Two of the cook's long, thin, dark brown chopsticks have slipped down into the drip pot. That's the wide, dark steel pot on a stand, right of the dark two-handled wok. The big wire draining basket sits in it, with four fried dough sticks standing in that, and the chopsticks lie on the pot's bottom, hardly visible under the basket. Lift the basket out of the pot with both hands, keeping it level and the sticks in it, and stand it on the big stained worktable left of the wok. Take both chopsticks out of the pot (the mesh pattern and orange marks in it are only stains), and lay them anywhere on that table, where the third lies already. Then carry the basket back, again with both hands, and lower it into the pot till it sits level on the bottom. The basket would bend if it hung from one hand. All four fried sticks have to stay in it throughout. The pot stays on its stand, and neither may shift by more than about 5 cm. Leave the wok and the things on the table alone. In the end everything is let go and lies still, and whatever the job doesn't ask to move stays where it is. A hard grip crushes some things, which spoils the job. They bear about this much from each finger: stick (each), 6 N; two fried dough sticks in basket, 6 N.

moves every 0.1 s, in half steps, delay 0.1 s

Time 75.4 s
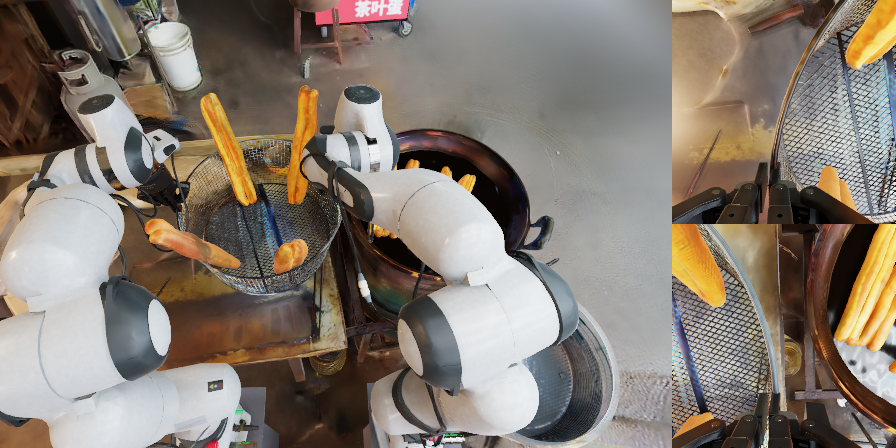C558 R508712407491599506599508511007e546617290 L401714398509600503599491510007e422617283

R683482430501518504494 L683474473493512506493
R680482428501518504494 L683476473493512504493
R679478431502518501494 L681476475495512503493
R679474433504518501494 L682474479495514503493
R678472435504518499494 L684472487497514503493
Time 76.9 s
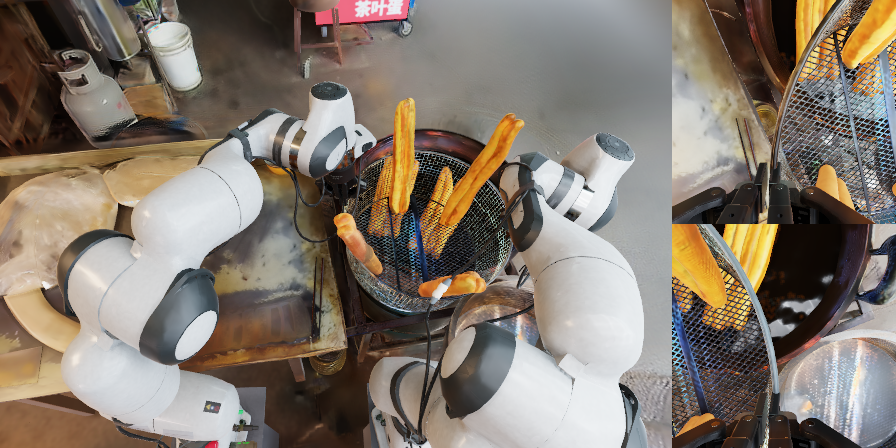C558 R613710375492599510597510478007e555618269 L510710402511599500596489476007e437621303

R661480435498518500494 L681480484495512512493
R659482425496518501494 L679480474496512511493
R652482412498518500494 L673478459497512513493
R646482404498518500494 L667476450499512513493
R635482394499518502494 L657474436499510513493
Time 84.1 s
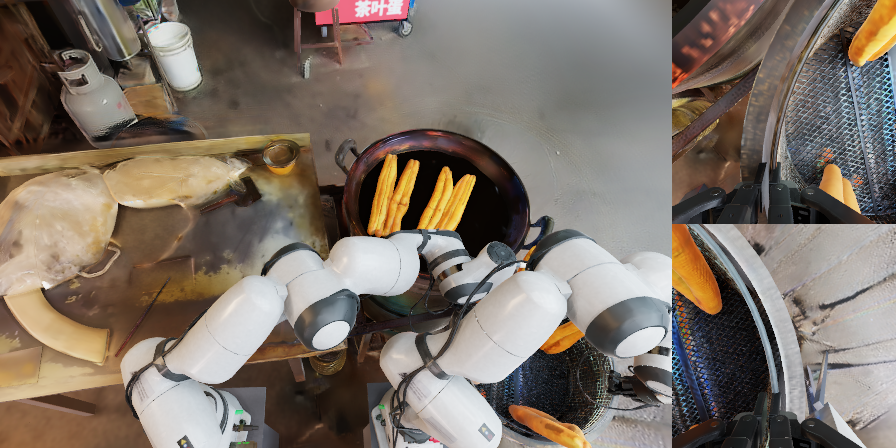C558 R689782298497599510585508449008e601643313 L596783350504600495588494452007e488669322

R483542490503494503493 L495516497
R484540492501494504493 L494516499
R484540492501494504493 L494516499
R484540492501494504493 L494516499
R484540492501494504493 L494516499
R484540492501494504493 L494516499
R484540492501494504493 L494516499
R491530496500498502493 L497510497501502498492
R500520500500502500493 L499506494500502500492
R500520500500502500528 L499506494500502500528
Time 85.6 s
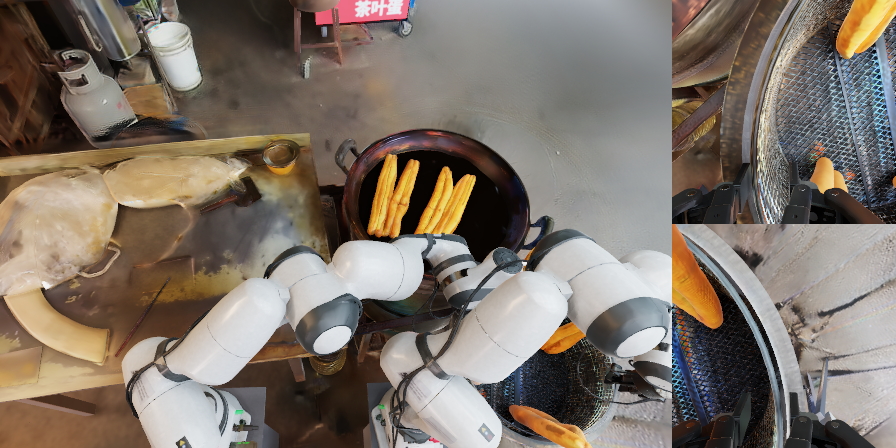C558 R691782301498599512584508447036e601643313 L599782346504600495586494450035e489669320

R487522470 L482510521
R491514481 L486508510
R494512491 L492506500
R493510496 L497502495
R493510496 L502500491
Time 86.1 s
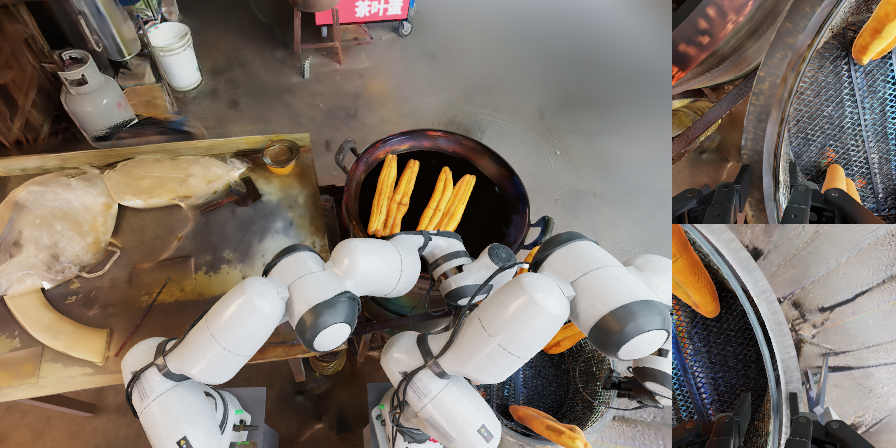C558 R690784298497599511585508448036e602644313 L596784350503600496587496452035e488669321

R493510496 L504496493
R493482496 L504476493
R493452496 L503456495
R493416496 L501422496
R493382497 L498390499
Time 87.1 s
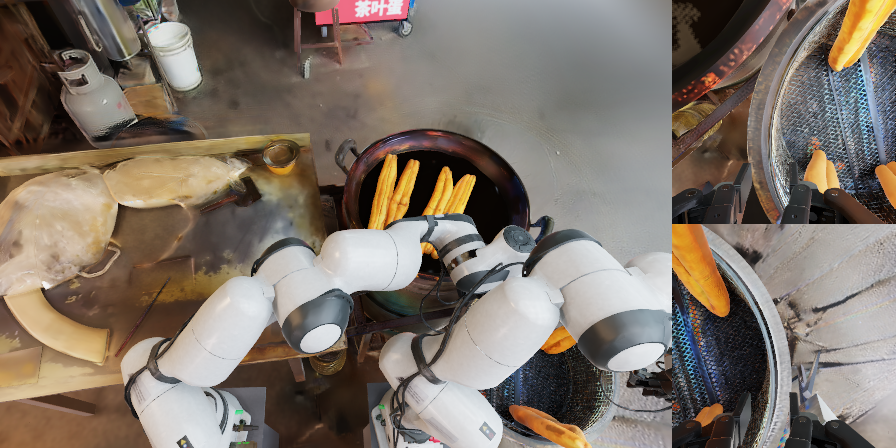C558 R693761296499599510586506449036e593634307 L598760350505600497587494451035e484659318

R473450506 L488464495495500503500
R476476504497502505500 L490490494495498503500
R478488503497502505500 L490498494495498503500
R482488502497502505500 L493498496495498503500
R484486502497502505500 L493498497494498501500
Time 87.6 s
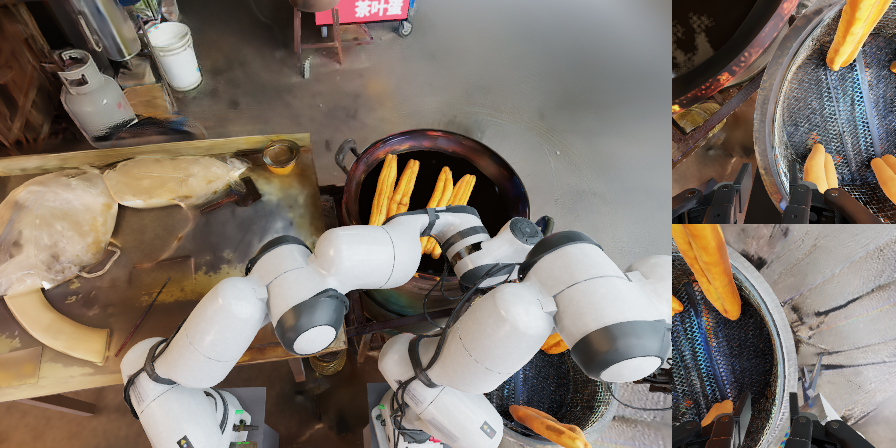C558 R691754297498599512586508449036e588630303 L597753349504600497587495451035e483656317

R488484503 L496496499
R492484502 L500496500
R495486503 L500496500
R498490500 L501496498
R498496500 L504496499
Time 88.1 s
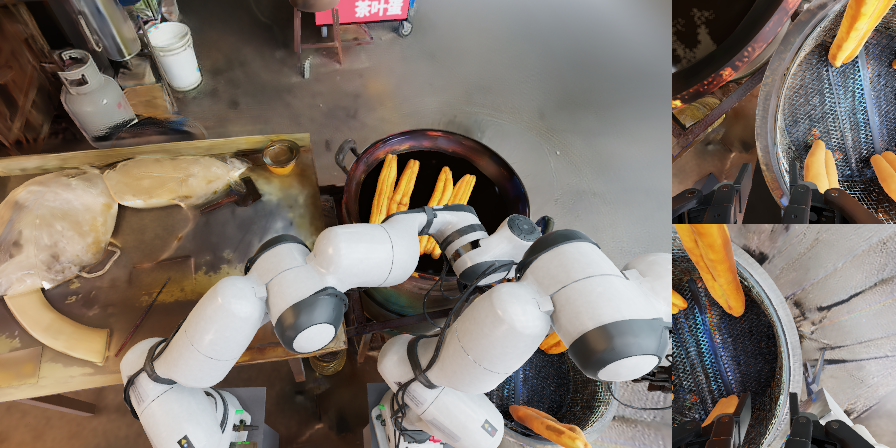C558 R689753298496599510585508449036e587629303 L596753349503600495587495452035e482656318

L502496500
R500504498
R500504500
hold
hold
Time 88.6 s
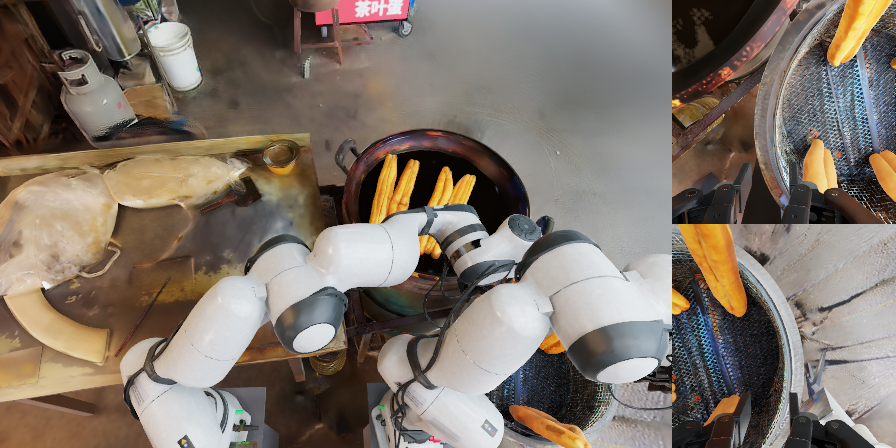C558 R689752298496599511585509449036e586629303 L596753349503600495587494452035e482656318

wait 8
R504502499
R503502497
R503502497
R503502497
R503502497
R503502497
hold
hold
hold
hold
hold
hold
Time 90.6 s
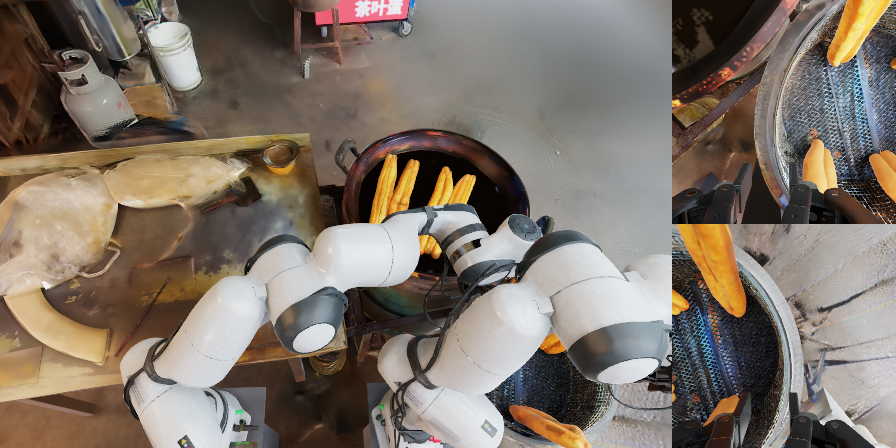C558 R689752298497599511585509449036e587629303 L596753349503600495587494452035e482656318

hold
hold
hold
hold
hold
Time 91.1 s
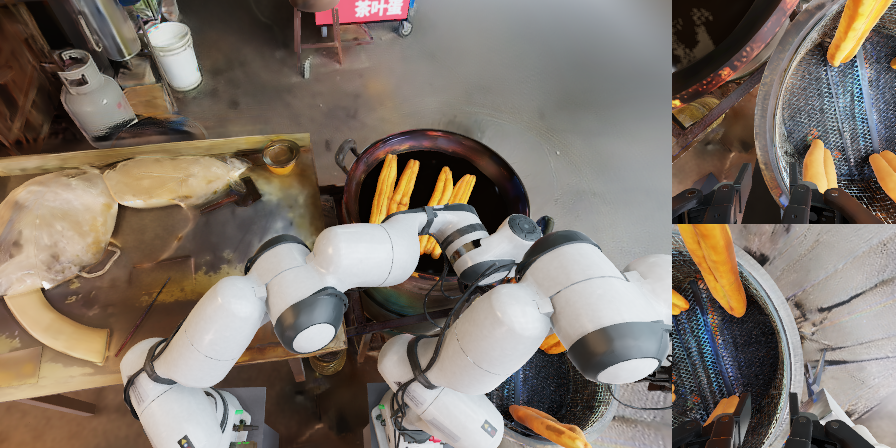C558 R689752298497599511585509449036e587629303 L596753349503600495587494452035e482656318

done
